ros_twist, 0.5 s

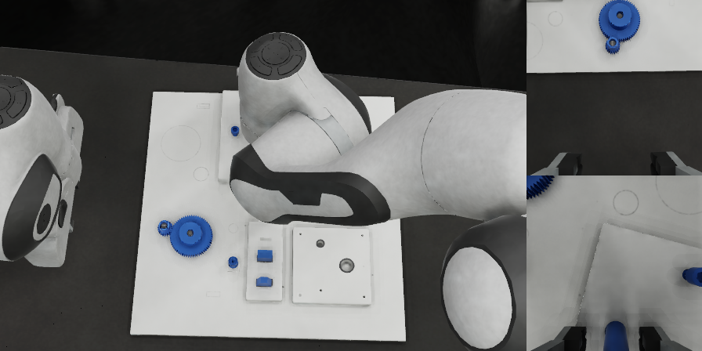R 581 -6 39, 0 0 -100, 96 28 0, 37. L 467 261 117, 0 0 -100, -100 -2 0, 48. Camera 147 -15 1021, 38 2 -92, 5 -100 0

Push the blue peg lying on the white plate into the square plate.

right_twist: {linear: {x: 0.002, y: 0.000, z: 0.000}, angular: {x: 0.00, y: -0.01, z: 0.00}}
right_gripper: {position: 0.037}
left_twist: {linear: {x: 0.000, y: 0.000, z: 0.000}, angular: {x: 0.00, y: 0.00, z: 0.00}}
left_gripper: {position: 0.050}
